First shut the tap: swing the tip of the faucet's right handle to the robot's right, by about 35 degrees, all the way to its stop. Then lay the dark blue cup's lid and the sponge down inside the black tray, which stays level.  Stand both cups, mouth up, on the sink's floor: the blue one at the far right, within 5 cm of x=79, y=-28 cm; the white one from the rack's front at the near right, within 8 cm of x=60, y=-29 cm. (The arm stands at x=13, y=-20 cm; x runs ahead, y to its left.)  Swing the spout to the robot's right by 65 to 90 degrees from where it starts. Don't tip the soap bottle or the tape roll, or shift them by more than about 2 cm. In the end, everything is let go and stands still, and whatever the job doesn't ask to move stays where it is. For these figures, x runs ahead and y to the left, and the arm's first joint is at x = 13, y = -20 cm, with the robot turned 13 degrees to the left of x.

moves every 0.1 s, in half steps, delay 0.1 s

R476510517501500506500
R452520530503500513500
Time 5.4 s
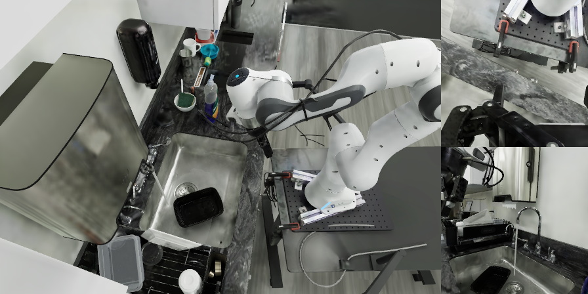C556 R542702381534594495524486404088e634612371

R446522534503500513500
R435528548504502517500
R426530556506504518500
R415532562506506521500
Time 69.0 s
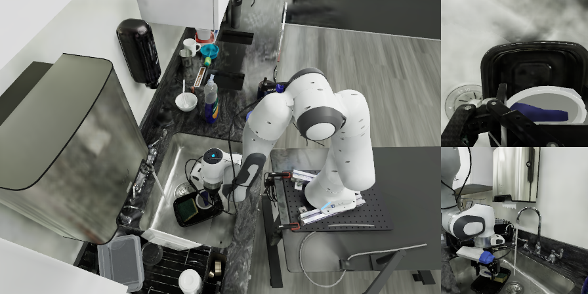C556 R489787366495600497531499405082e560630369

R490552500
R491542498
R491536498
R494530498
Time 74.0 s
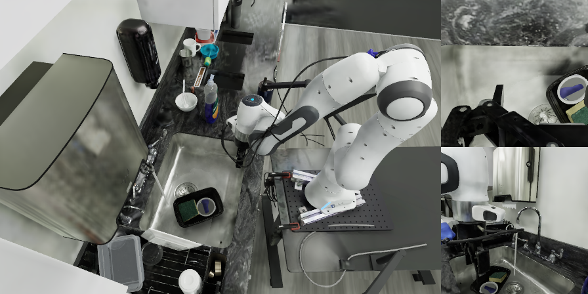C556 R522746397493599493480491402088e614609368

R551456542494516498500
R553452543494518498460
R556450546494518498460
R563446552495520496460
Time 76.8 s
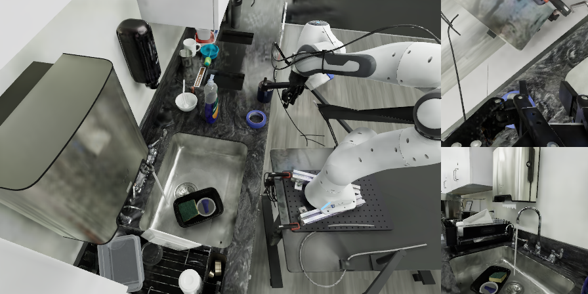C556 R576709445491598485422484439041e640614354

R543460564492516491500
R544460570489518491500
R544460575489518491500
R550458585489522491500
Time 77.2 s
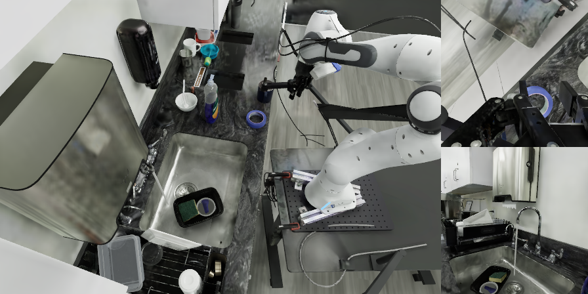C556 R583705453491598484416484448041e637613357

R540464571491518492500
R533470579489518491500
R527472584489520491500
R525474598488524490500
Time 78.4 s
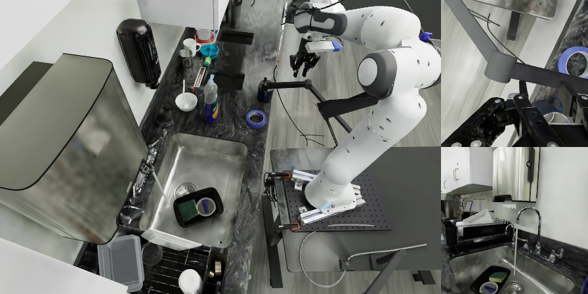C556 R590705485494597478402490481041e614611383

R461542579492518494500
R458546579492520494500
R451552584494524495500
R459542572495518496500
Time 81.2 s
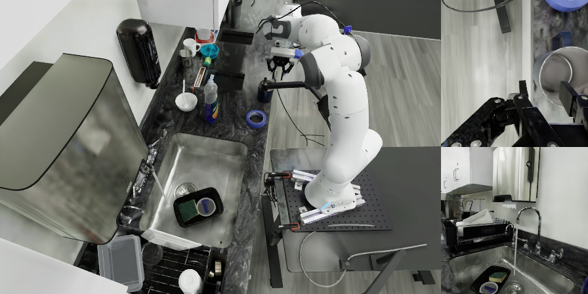C556 R574734513495597475402500521041e588631416

R499500504
hold
R503494497
R501496493
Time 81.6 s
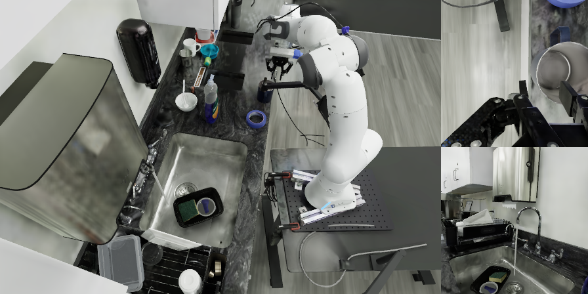C556 R574735515495597475402500520041e588632417

R501496493
R499496492
R499496492
R499496492
R501496493
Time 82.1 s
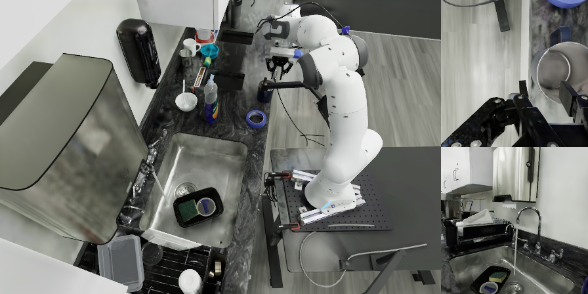C556 R574735514495597475402500520041e588632417

R499496494
R501496496
R500496497
R500496497
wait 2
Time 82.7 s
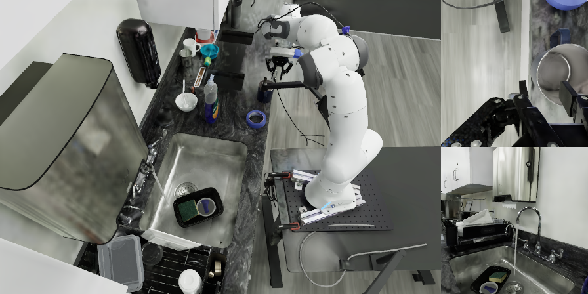C556 R574734514495597474402500520041e588632417

hold
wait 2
R500502497
R499516489501514498500
R497530482501526498500
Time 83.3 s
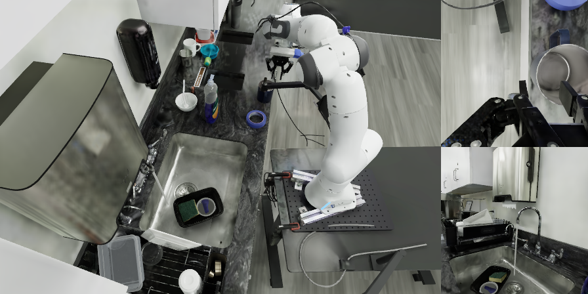C556 R574734514494596474402500520041e588632417

R494544479501532498500
R494550482504532498500
R495538491504524498500
R497536495504516498500
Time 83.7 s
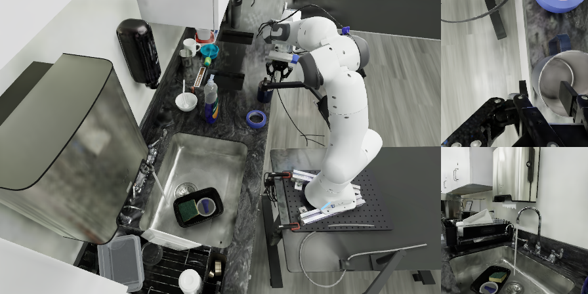C556 R573741510491596473405500533041e588632416

R497532500506510499500
R497532503507508498500
R498526506507506498500
R498524506505506497500
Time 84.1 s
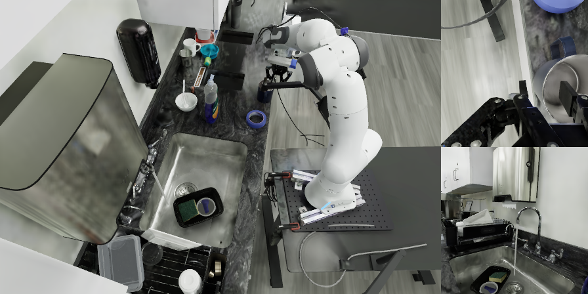C556 R573744508490596473406500535041e587632416

R496522507505506497500
R495524509507506498500
R497526510507504498500
R497528510506504499500
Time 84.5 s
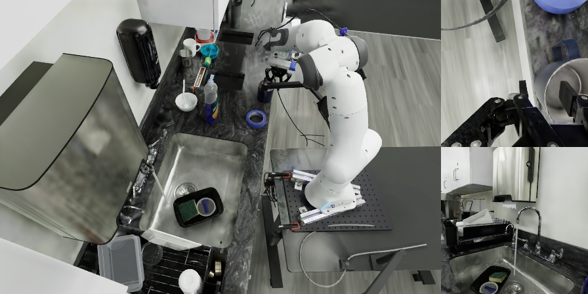C556 R573747507490596474406500535041e587631416

R497526510504504498500
R497520513504504498500
R497518516505502497500
R498516519507502498460
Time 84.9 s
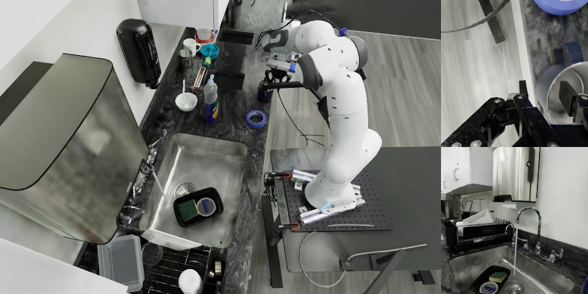C556 R572748506490596473407500536041e587632416

R498516519507502498460
R499516517507502498461
R499514514504502498471
R498510509503502497480
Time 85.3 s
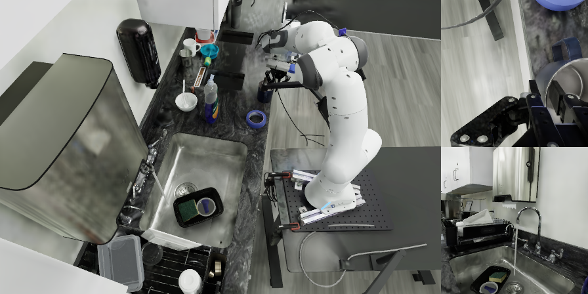C556 R572749508490596476407499536008e586632416

R501506506501502498490
R500506503500502497494
R500506503500502497495
R500506503500500497495
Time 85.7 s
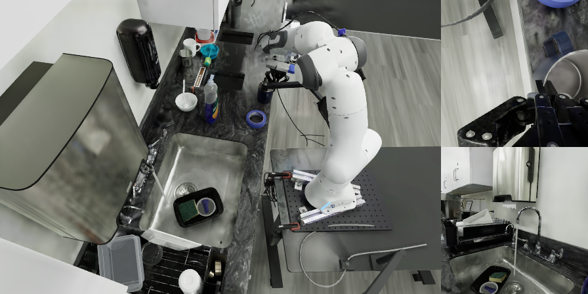C556 R572749508490597476407500537005e586632416

R500506503
R500506503
R500506503
R500506503
R503506503
R504506501
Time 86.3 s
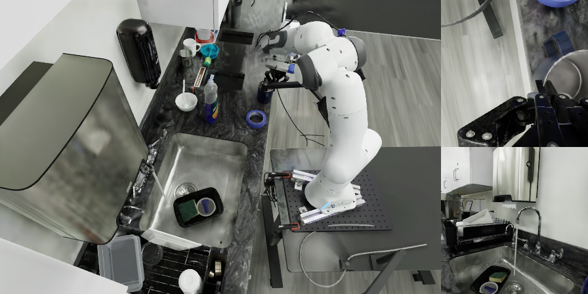C556 R572749508490597476407500537005e586632416

R504506501
R504506501
R504506501
R504506501
R504506501
R506506499
R506506499
R506506499
R506506499
R506506499
R506506499
R508478506
R510452513
R513420513
R517388511
R518348497
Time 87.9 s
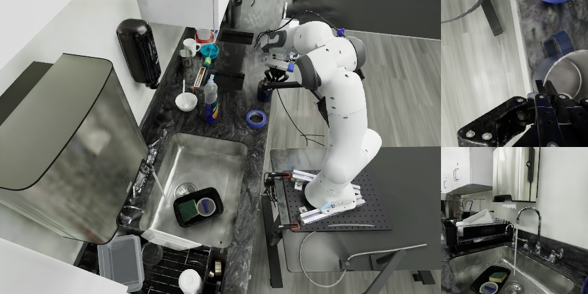C556 R572746511492597477407501537005e586632416

R518318484496498499495
R515344476
R513336469
R515332463497498500495
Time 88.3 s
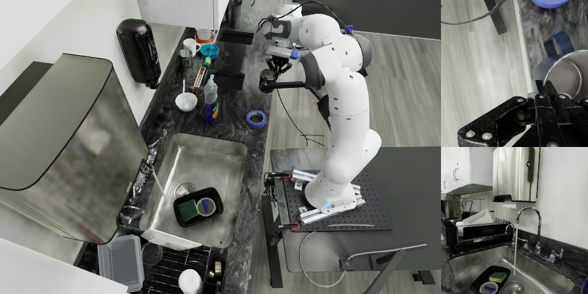C556 R573728512493597477407502537005e589628413

R516320459
R515352463
R515346460
R514340455497500500495
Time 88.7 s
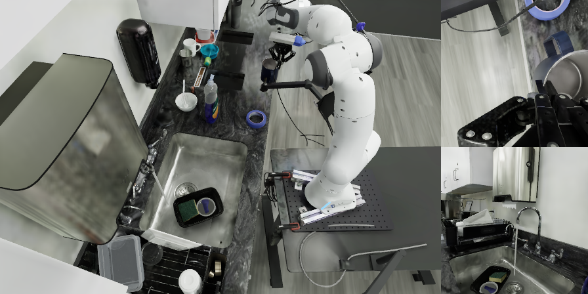C556 R573710510494597478407503536005e592624408

R514324452497498497495
R511354458
R508348455497492500495
R507344451496486502495
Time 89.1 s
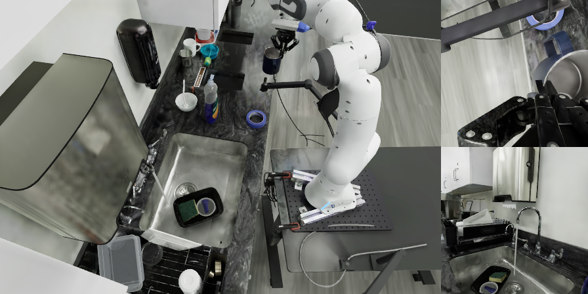C556 R572692507495597477407504536005e594621405

R500330443496482502495
R504362451499484502495
R499356448500480503495
R486360435500478503495
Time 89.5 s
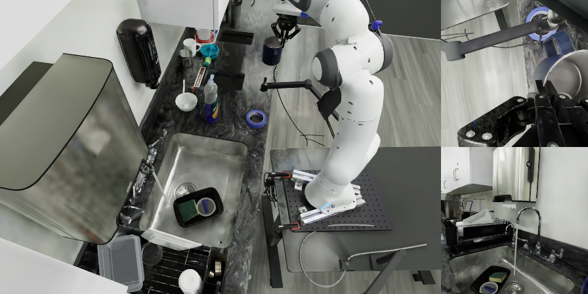C556 R569675502496597477405503530005e595620403

R471350422499474502495
R459370415499474502495
R453394412500476503495
R453420415499478502495
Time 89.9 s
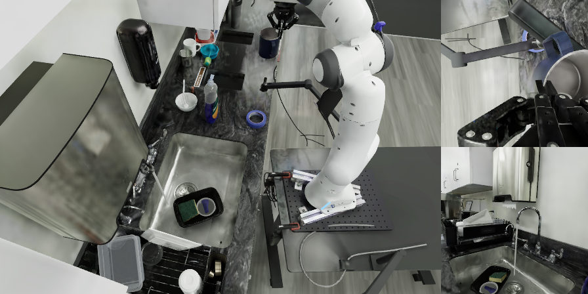C556 R560660494498597477402503520005e594619401

R476442431499484502495
R478462433497486500495
R475476430497488503495
R465484420497486503495
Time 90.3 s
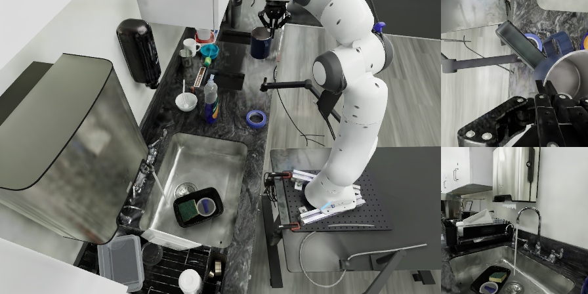C556 R551658488500597477401503512005e593618398

R474484427497490503495
R472494430499488504495
R471504432501488506495
R466514431501488506495
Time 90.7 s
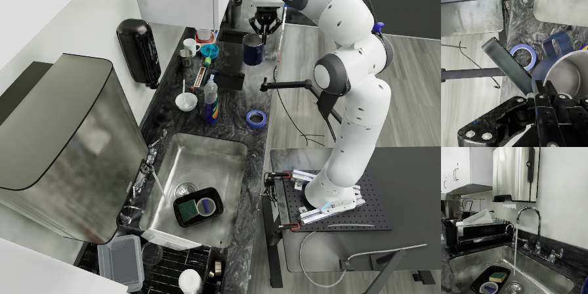C556 R542660480502597475400503506005e592617395

R478508438501490506495
R478512438501490506495
R477516440501488506495
R472524436501486506495
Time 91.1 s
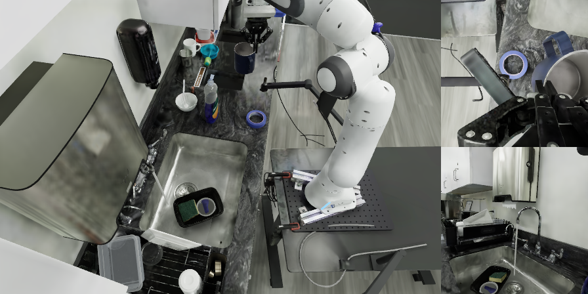C556 R534667474502597475400503501005e592616392

R483514445502490504495
R482518444502490504495
R480520445503488505495
R476528441502488507495
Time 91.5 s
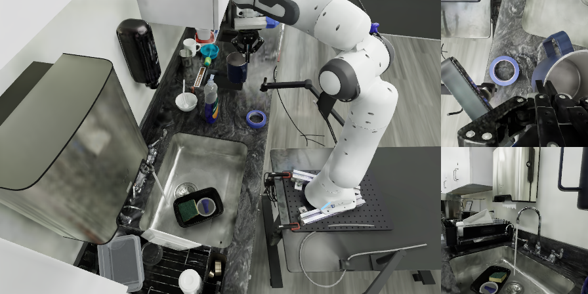C556 R526674468503597475400503496005e592615389

R487516450501490506495
R485520449501490506495
R482522449501488506495
R475530446502486507495
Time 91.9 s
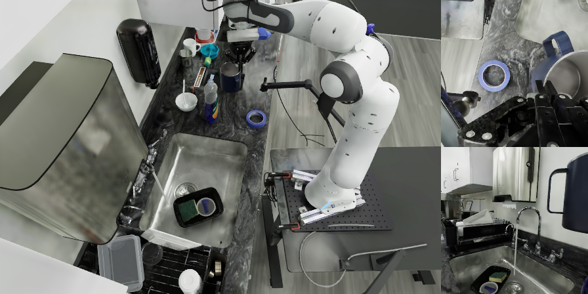C556 R519682463504597475400502491005e591615388

R484518453501488506495
R482520452501488506495
R480524455501488506495
R473532454501488506495
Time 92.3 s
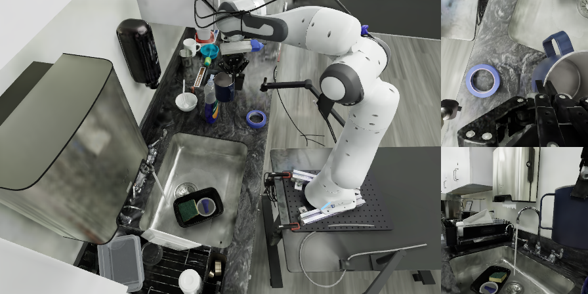C556 R513690457505597476401502486005e590615387

R482522462501490506495
R478528464501488506495
R472532464499488507495
R466540462498486506495
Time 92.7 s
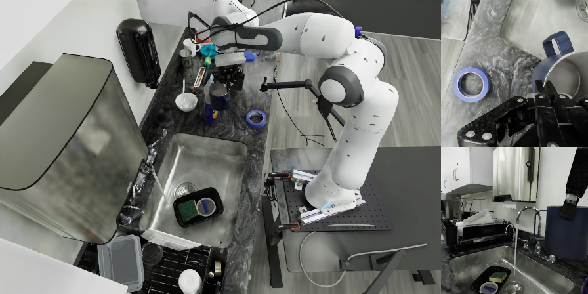C556 R507699452506597477402502481005e588616386

R474526466498488506495
R471530466496486507495
R468532466496486507495
R462540464496484507495
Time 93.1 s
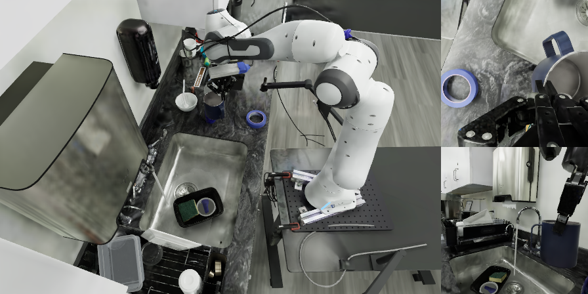C556 R501708448507597477403502477005e584617386

R471526469496486507495
R469530469496486507495
R467532468495486509495
R463540467495484509495
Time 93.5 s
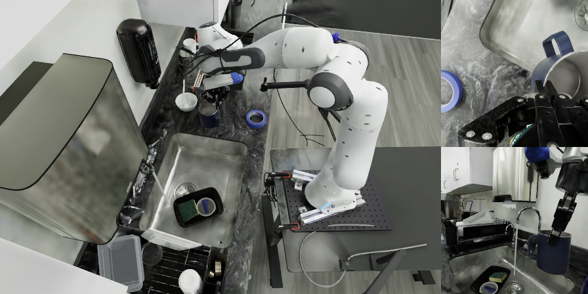C556 R495717443508597477404502472005e580619386

R472526472496486507495
R470530470496486507495
R466532469496484507495
R460538467496484507495
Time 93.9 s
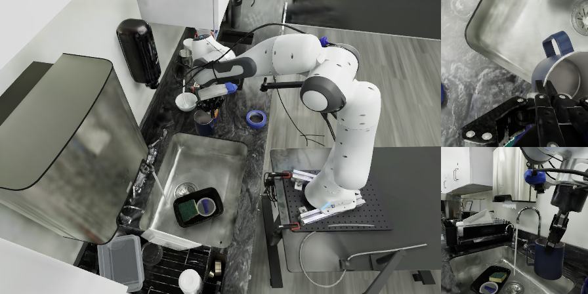C556 R489726439509597477406501467005e575622386

R470526473496486507495
R468530473495490506495
R465532474495492506495
R458538473496494505495
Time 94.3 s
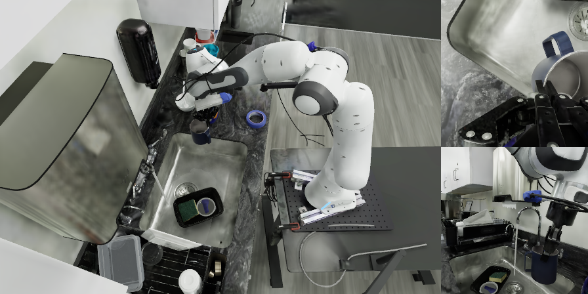C556 R484736434510597477407501464005e569625387

R462524480498494506495
R458528479496494505495
R455530479496496505495
R451538475
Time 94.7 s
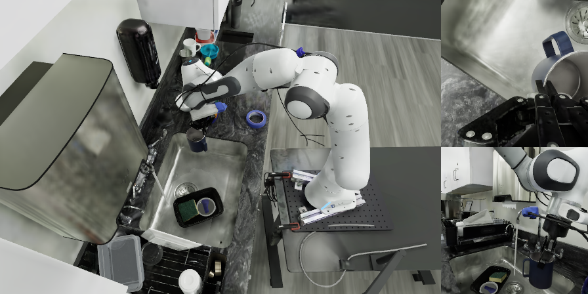C556 R479746430510597477408501462005e564629387

R458524481
R457528480497498503495
R454532480
R447538477
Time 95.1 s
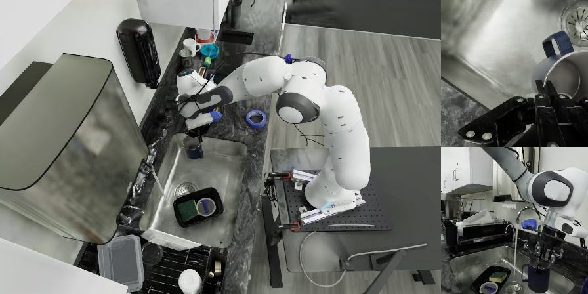C556 R474755426511597477408501461005e558635387

R456524482499500502495
R459526484
R459528487
R467540493
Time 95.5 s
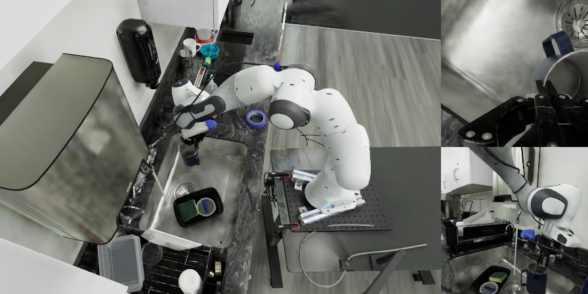C556 R469765422512597477408502460005e553641387

R474554500
R482546503
R485540506
R485530506
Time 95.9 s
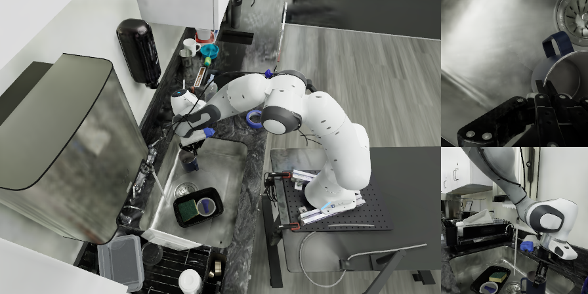C556 R468777421512597478408503461005e548647388

R483518504496498505495
R483510504496498505495
R483494504495498506495
R485490506495498506495
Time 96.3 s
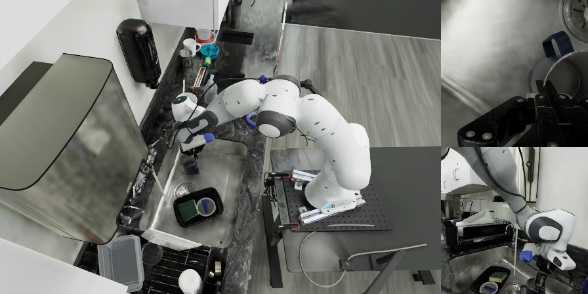C556 R468785421513597478408504462005e546651389

R485486506495498506495
R486490507495496506495
R488494505495496506495
R489500507495496506495
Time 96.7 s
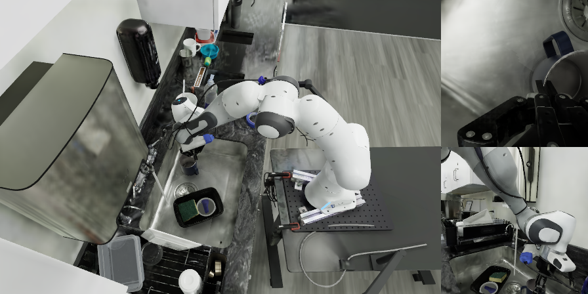C556 R468785421513597478408503462005e545652389

R491506505495496506495
R491506505495496506495
R489504504496498505495
R489504504496498505495
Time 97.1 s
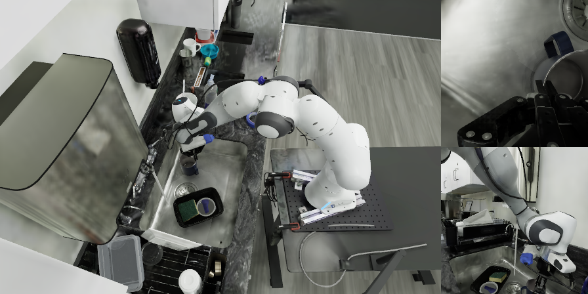C556 R468786421512597477408503461005e545653389

R489504504496498505495
R489504504496498505495
R489504504496498505531
R491504505496498505531
R492504504496498505529
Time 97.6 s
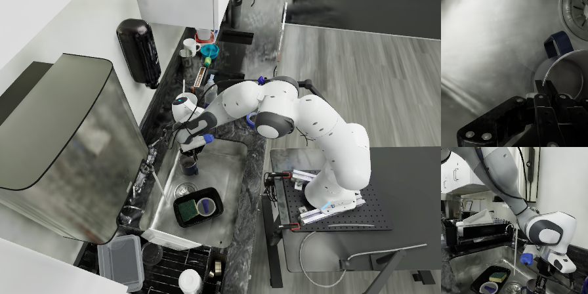C556 R467787421512597477408503462015e545653389

R492494504496496505520
R493482505497498503511
R495478503
R500480500
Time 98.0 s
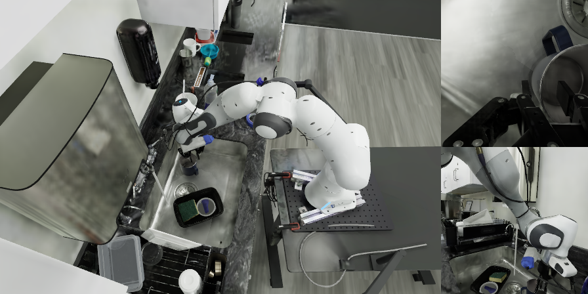C556 R465788423510597477408500461036e544655390

R507486495
R510488490
R512490492
R512492492
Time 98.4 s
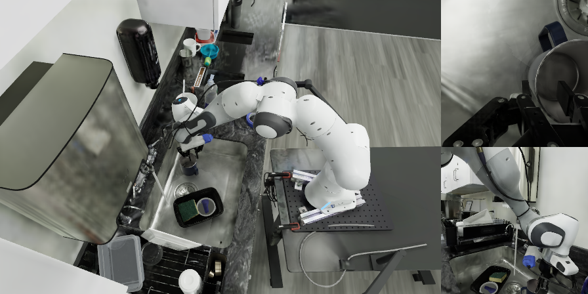C556 R465787423510597477408500461036e545655390

R512494495
R510498498
R507500498
R506500499
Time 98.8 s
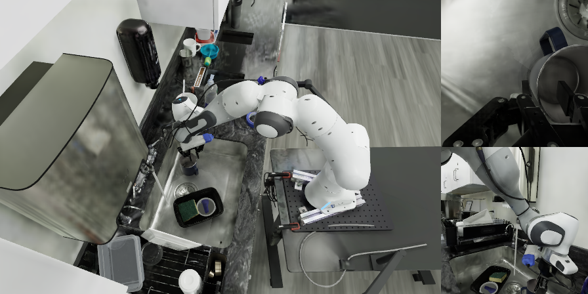C556 R466786422511596476408500461036e545654390

hold
hold
hold
hold
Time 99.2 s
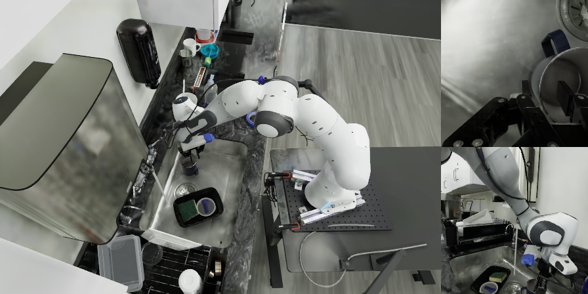C556 R466786422511596476408500461036e546652390

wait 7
R496474505
R496446505
R496420507
R501404506
R509408479500494500500
R515418453500488500500
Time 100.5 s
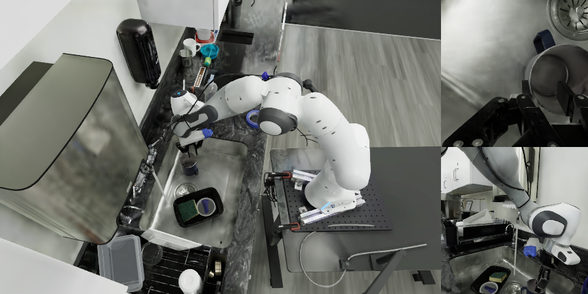C556 R464774422508597475408498461036e548647388

R526424415500482500500
R530426388500478500500
R533422372500476500500
R534416367499474502500
